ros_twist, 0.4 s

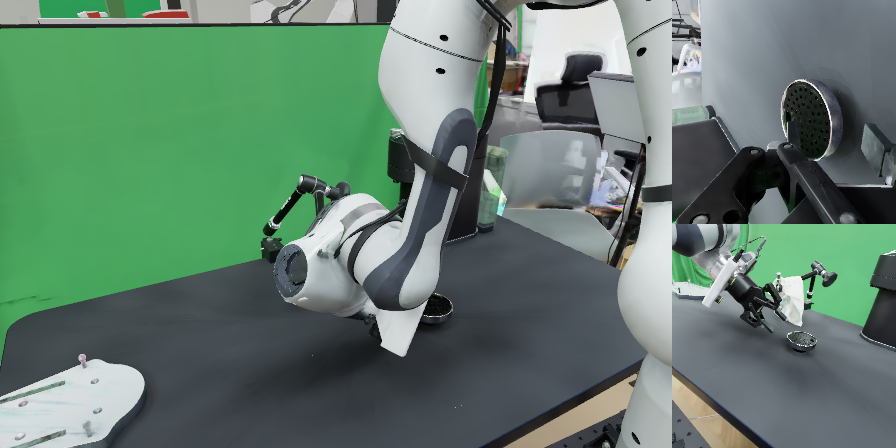R 449 -4 72, 27 -79 -55, -19 52 -83, 48. Camera -146 422 561, 84 -37 -41, -41 -91 0

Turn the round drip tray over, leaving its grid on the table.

twist: {linear: {x: 0.001, y: 0.000, z: 0.002}, angular: {x: 0.01, y: 0.00, z: -0.01}}
gripper: {position: 0.047}
